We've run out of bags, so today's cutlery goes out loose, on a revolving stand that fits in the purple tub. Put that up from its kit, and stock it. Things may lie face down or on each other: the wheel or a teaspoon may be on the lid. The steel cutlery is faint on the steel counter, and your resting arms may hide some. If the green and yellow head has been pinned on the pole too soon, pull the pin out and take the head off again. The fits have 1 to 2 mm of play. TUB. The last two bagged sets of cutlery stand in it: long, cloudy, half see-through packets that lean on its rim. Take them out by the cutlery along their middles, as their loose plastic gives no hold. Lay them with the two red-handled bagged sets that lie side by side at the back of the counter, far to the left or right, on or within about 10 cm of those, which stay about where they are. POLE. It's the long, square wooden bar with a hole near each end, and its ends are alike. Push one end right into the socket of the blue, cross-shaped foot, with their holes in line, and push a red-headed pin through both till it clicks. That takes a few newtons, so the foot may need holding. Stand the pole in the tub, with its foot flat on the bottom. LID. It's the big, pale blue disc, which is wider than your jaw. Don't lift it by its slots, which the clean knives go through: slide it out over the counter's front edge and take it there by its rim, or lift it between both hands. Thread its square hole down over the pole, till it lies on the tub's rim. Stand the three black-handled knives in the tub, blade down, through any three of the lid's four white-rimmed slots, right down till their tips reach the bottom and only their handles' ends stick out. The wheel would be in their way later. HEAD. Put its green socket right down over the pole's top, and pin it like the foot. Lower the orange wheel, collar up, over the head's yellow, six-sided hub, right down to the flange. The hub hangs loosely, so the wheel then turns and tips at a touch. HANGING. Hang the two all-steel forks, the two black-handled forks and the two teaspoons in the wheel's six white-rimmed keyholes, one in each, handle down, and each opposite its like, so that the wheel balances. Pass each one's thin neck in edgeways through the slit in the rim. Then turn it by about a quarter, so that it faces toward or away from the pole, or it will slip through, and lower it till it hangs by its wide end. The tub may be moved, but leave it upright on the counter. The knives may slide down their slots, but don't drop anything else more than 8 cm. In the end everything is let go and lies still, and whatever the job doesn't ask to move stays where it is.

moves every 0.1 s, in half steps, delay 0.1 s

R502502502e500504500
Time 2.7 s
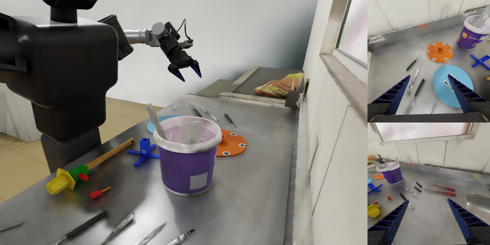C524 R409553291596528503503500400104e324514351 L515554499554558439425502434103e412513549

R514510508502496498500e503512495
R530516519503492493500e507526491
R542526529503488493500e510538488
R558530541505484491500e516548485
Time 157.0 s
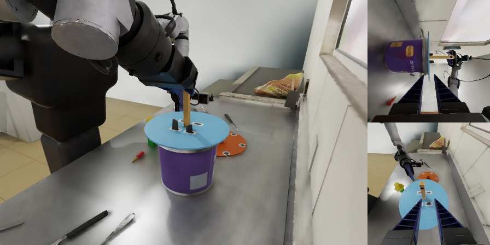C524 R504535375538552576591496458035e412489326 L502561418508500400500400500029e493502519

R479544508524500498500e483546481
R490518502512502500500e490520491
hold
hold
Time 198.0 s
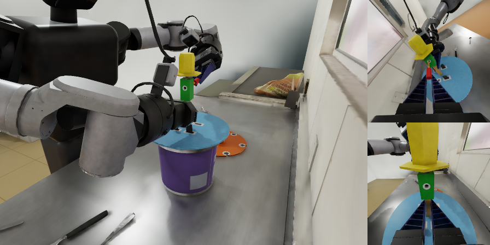C524 R506547387541515590591500459014e414513323 L512533397474526407422551536013e493508520

L497500494
L497502492
L497502494
L495500495
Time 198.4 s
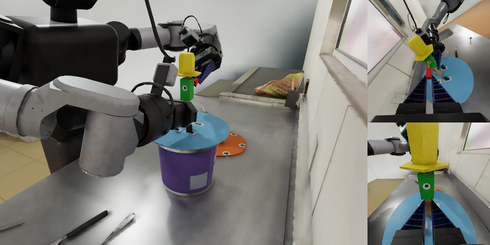C524 R506547387541515590591500459014e414513323 L511533396474526407422551536013e494508519

L495500495
L497500494
hold
hold
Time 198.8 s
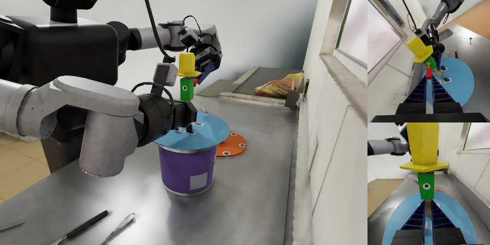C524 R506547387541515590591500459014e414513323 L510533395474526407422551537013e494508518

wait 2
L497502494
L496502490
L494500489
L494500491
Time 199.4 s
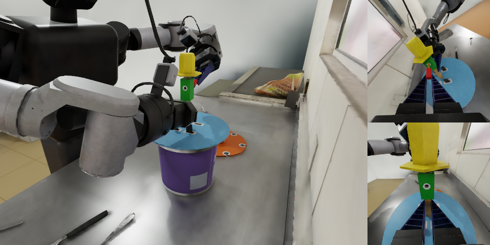C524 R506547387541515590591500458014e414513323 L510534394474526407422551536013e495508518

L495500493
L495500493
L494500491
L494500491
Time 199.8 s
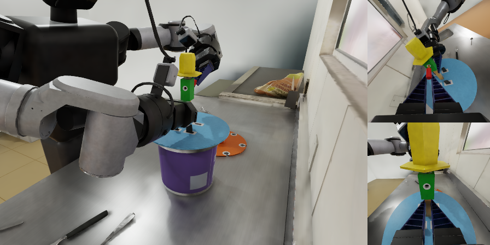C524 R506547387541515590591500458014e414513323 L510533393474527407422551536013e495508517

L495500493
L495500495
L495500495
L495500493
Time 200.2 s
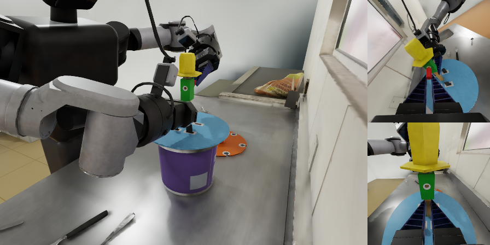C524 R506547387541515590591500458014e414513323 L509533391474527407422551536013e495508516

L494500491
L495500493
L495500493
L495500493
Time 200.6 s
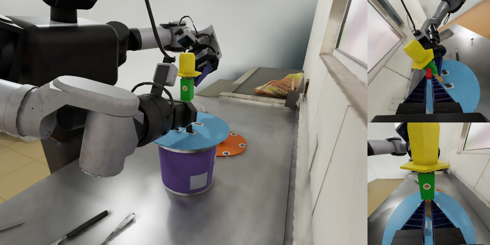C524 R506547387541515590591500458014e414513323 L508533390474527407422551536013e496509515

L495500495
L495500497
L495500497
L495500497
L495500497
L496500499
L496500499
L495500497
R500500502500500500537 L496500499500502500527
R500500502500500500537 L496500499500502500527
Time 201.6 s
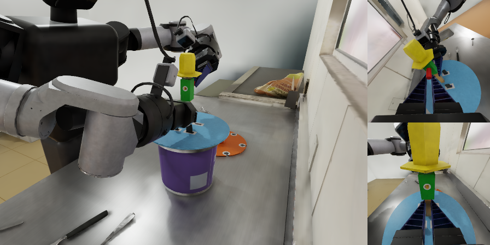C524 R506547387541515590591500458018e414513323 L508534389474527407422551536016e496508515

R502500500500500500528 L498500498500500500520
R503500495500502500510
R501500496
R501502496
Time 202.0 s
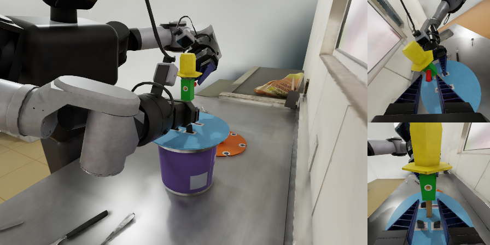C524 R506547388541514590591500459049e414512323 L508533389474527407422551536039e496509515

hold
hold
R490484477485500507500 L506486521
R480466457472500513500 L511470543
R479450449466500512500 L517462550
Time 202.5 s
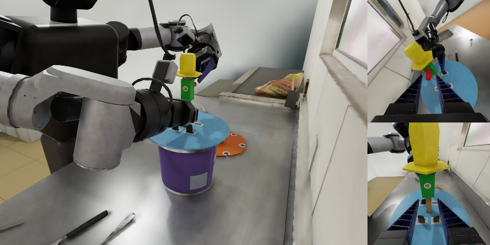C524 R505546384541523588591501458050e413508322 L508531392473527407422551537039e495507517

R476458453466498514500 L517464550
R485472474481498507500 L513480528
R498492490 L507496507
R497506496
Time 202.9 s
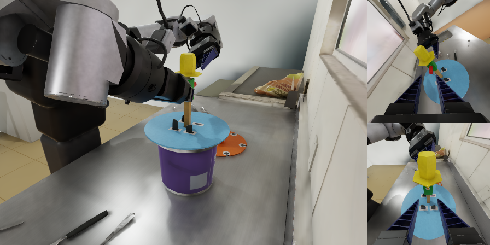C524 R501538377538541583591500458050e410495323 L510526399474527407422551537039e492504521

hold
hold
hold
hold
hold
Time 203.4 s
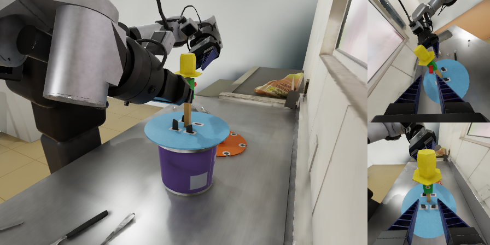C524 R501539376538541583591500458050e409495323 L511526400474527407422551537039e492504521

hold
R497498494498502500500e494494499
R487490482492504501500e479480497
R476480464488508500500e459464497
R463470449484512499500e439452496
R449464440484516501500e418450498
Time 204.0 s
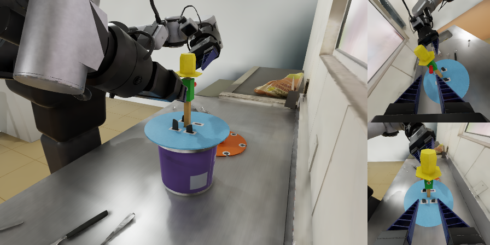C524 R497536370541547578589498454050e403490322 L511526400474527407422551537039e492504521

R437458438488520498500e403456500
R429458441491522497500e387470503
R423462454499522496500e383490506
R425466474507520493500e382512508
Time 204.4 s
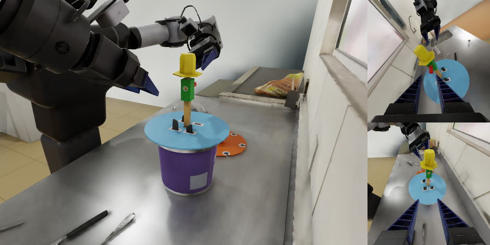C524 R483528357553552567581494441050e382483322 L511526400474527407422551537039e492504521

R428474494513516492500e390534509
R438478515518512489500e404552508
R448482531522508488500e422564507
R459484547524500488500e444574503
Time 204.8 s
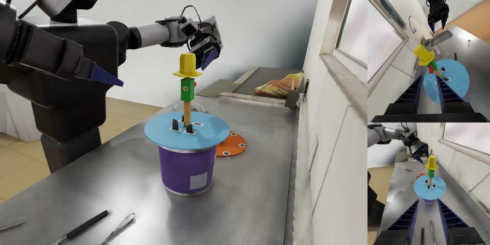C524 R469523356564541565572496431050e360490324 L511526400474527407422551537039e492504521

R470484552520496488500e464568502
R481488542515496491500e478552502
R491492528509496494500e490530502
R498496511e496512501
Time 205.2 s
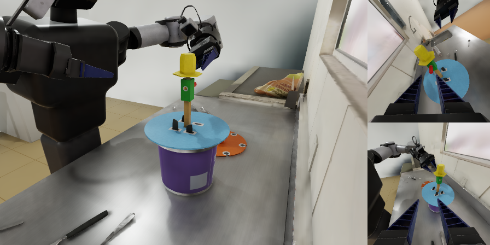C524 R463520365565528571574500432050e352503324 L511526400474527407422551537039e492504521

hold
hold
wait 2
L502500500498498502500e500504500
L507504495495494505500e500510502
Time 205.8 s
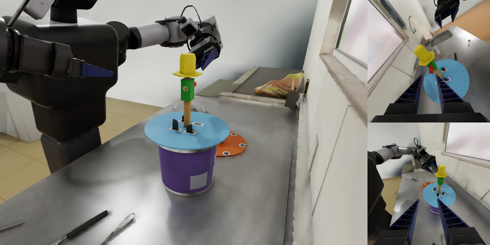C524 R463520365565527571574500433050e352504324 L511526400474526407422551536039e492504522

L515512491491488510500e499518506
L525522492491482516500e496528511
L535532494489474520500e492536514
L545544501488466524500e487542520
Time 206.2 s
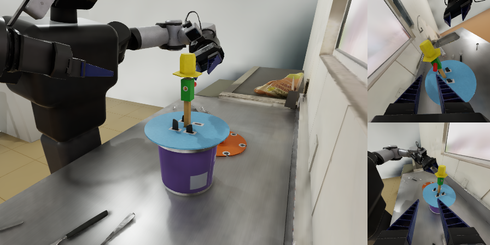C524 R463520365565526571574500433050e352504324 L516529398483518403414546524039e491509523

L551558514491462528500e482544523
L557574527495458529500e476546526
L562588540499452531500e470546529
L558604557505450532500e465542532
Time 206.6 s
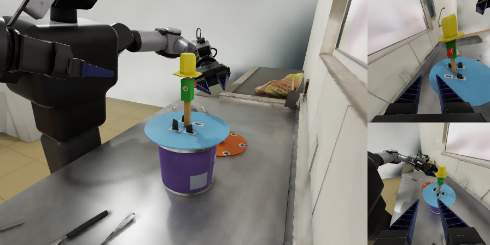C524 R463520365565526571574500433050e352504324 L529542402511512401404528493039e487518528

L551614573509452531500e461538533
L539620585513454530500e457532534
L524622593517456530500e457526532
L510616596519460529500e456524530
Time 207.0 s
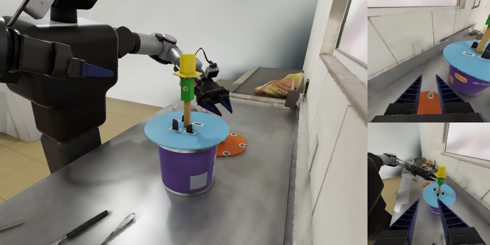C524 R463520365565526571574500433050e352504324 L539566418541525412409509460039e479525535

L497604590517466528500e460518525
L491584577516472522500e467510520
L488562559513480516500e474506515
L490534534508490509500e483502509
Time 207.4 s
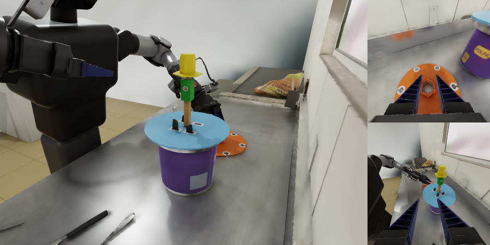C524 R463520365565526571574500433050e352504324 L540587436554544428420500440039e472528539

L496514515e492500503
hold
hold
hold
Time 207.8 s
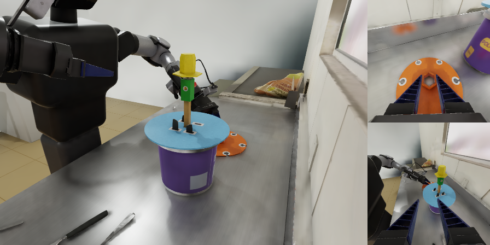C524 R463520365565526571574500433050e352504324 L539590439555547431422500438039e470529540

hold
L500512500500500500531
L500524500500500500531
L500530500500500500517
L502518500
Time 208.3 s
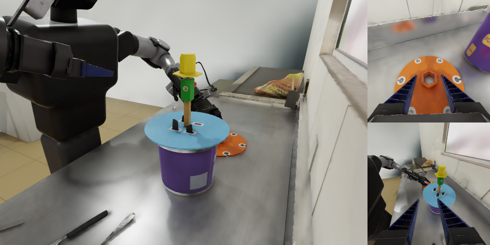C524 R463520365565526571574500433050e352504324 L539593439555547431422500438068e469531540

L502518500
L502522500
L500526500
L500522500
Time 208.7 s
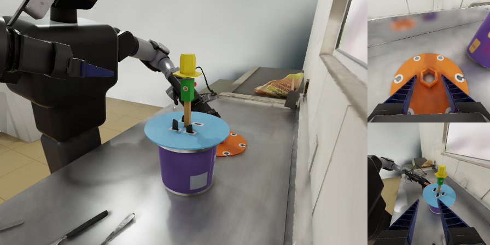C524 R463520365565526571574500433050e352504324 L539598439555547431422500438069e469535539

L500512500500500500460
L502504500500500500460
L502500500500500500460
L500500500500500500460
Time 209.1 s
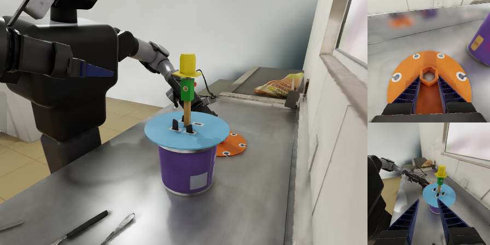C524 R463520365565526571574500433050e352504324 L539600439555547431422499438045e468537538

L500500500500500500460
L500498500500500500460
L500454500
L500410500
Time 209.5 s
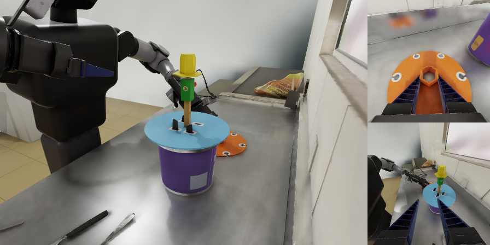C524 R463520365565526571574500433050e352504324 L539598439555547431422499437045e469535539

L501386494
L497390494
L497436496
L497482496
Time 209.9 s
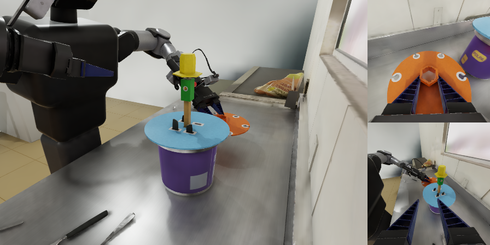C524 R463520365565526571574500433050e352504324 L539578439555547431422499437045e472519541

L496502501
hold
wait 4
L508486499497500496490e502496500
L529450493492502491490e504482499
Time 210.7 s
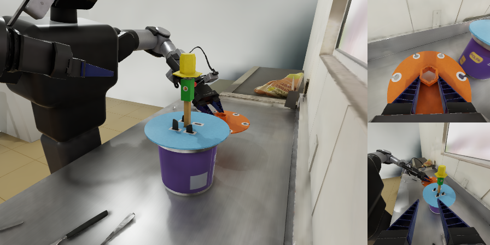C524 R463520365565526571574500433050e352504324 L539577439555546430422499438045e472516541

L552402483485506484490e510466496
L565354475478510477490e511450492
L557318464475516474490e510438490
L537298457475522474490e510432486
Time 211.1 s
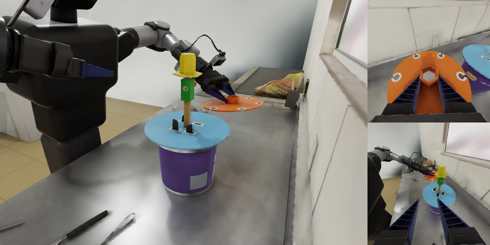C524 R463520365565526571574500433050e352504324 L548553434555530422418500443045e473508540

L510292452478528475490e507430483
L483302450484532476490e505430479
L463324451488532480490e502436477
L455358459493528485490e501448480
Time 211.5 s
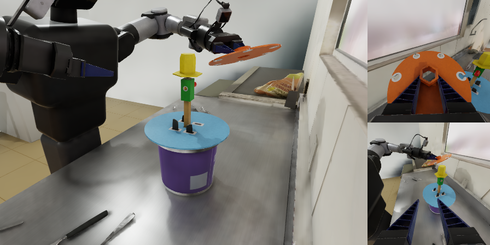C524 R463520365565526571574500433050e352504324 L547511423539510408408507462045e475494537

L456398469496522490490e499462484
L473442482499514494490e500478490
L493478495499504496490e499490496
L502494502
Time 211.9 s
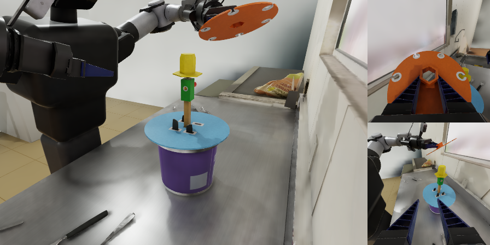C524 R463520365565526571574500433050e352504324 L539493417526506404404512475045e475487534

hold
hold
hold
L500496498502502500490e501492496
L496494490508506499490e503472483
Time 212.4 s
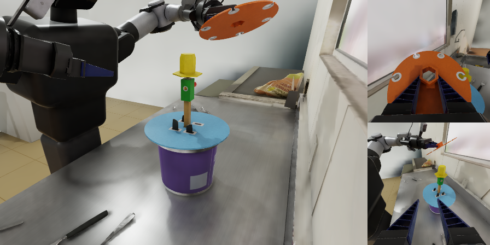C524 R463520365565526571574500433050e352504324 L539493417526506403404513475045e475486533

L490494479518514497490e506452466
L481496463526520496490e513438445
L466502441528528497490e520434426
L447514424530536499490e529440408
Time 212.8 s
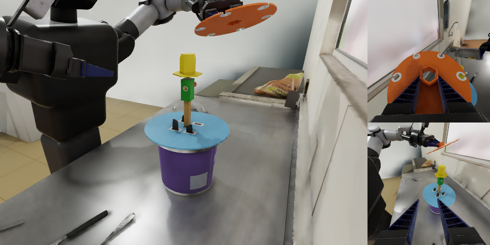C524 R463520365565526571574500433050e352504324 L535492410513519403402517490045e477476524

L431528414531540505490e535454395
L418536410530542509490e536470390
L411542418527540514490e537488392
L416542433521536515490e531502406
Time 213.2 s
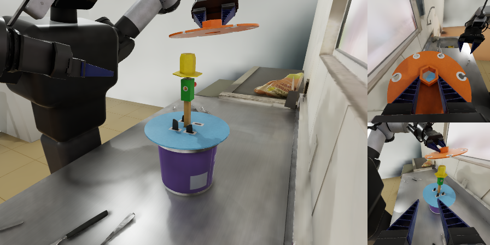C524 R463520365565526571574500433050e352504324 L517499392482541410403510524045e484468503

L433534452515530514490e524508427
L461520472508518509490e515508455
L488506488503506504490e506504485
hold
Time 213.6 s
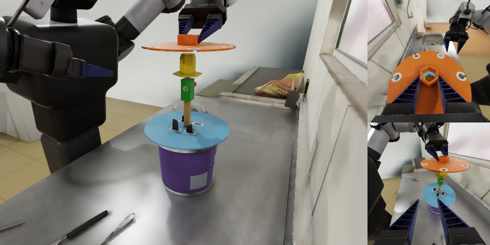C524 R463520365565526571574500433050e352504324 L505505383463547420409500542045e488468489

hold
hold
hold
L502504502
L500506502
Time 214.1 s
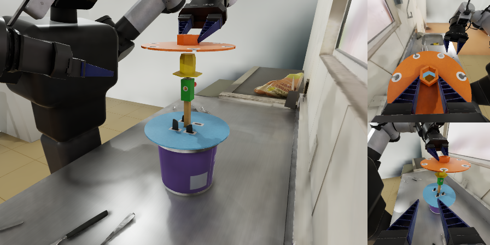C524 R463520365565526571574500433050e352504324 L505505383463547420409499542045e488468489

L500508502
L500506502
L502506502500498500490
L502508502
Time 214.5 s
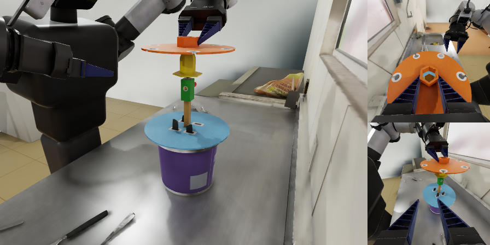C524 R463520365565526571574500433050e352504324 L505506383463547420409499542045e488469489

L501508504
L500506502
L502508502
L500508502
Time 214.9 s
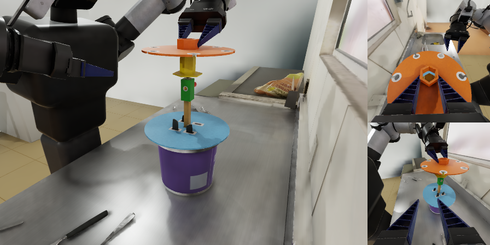C524 R463520365565526571574500433050e352504324 L505508383463547420409499542045e489469490

L500508502
L502508502
L502508502
L502506502
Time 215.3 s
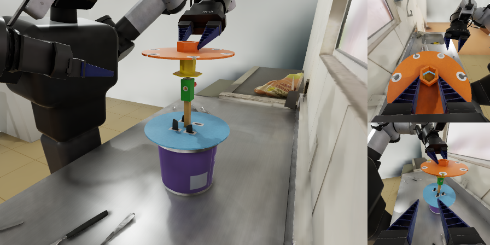C524 R463520365565526571574500433050e352504324 L505509383463547420409499542045e489469490

L500508502
L500508502
L500508502
L502508500
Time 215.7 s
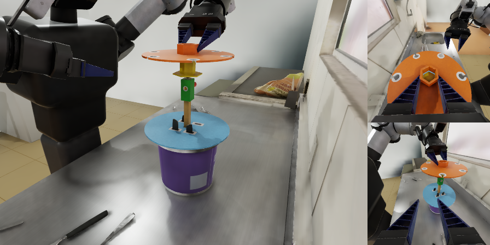C524 R463520365565526571574500433050e352504324 L505510384463547420409499542045e489470490

L502508500
L500506500
L500506500
L500508502
